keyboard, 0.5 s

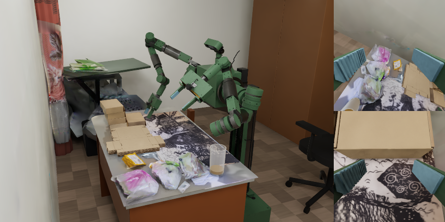R -144 823 2180, -49 86 -12, -27 -1 96, 86. L 56 461 1382, -74 61 -28, -59 -37 72, 86. Camera 876, 0 34 94, 100 0 0

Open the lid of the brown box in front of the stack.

R> d2 f2 s1 L> a1 f5 s2 l1
